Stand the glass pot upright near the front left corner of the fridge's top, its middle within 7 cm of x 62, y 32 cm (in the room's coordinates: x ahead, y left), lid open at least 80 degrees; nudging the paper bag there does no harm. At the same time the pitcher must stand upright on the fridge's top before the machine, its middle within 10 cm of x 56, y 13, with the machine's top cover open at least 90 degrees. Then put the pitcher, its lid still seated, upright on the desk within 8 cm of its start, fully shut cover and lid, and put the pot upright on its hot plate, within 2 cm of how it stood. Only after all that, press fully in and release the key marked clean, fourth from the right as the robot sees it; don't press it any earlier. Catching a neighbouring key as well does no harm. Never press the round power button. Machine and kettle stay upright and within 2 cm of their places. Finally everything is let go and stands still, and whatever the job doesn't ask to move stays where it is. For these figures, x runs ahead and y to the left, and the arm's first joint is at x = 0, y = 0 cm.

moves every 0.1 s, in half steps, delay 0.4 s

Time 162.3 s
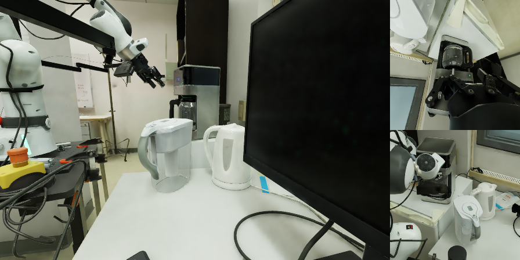C511 R462489466550570551428500570070e346387396

R504496501
R504496501
hold
hold
hold
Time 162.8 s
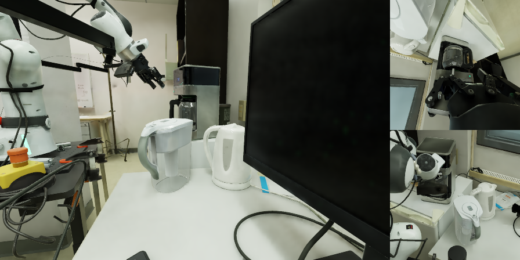C511 R462489466550571550428500570070e346387397

hold
hold
hold
hold
hold
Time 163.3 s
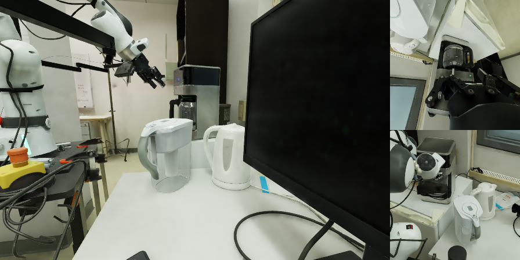C511 R463489466550570550429500570070e346387397

hold
hold
hold
hold
hold
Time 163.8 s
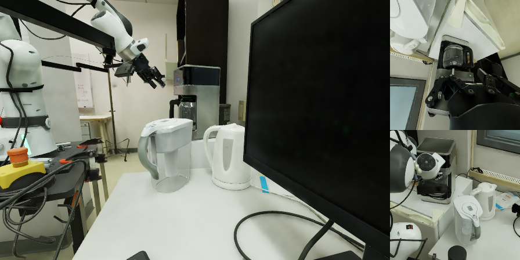C511 R463489466550570550429500570070e346387397

hold
hold
hold
hold
hold
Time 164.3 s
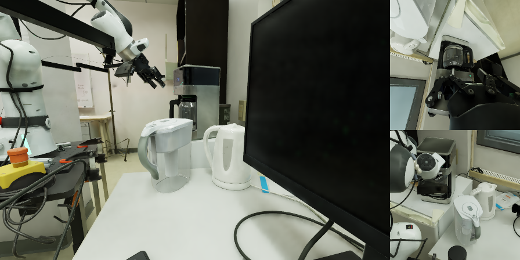C511 R463489466550570550429500570070e346387397

done
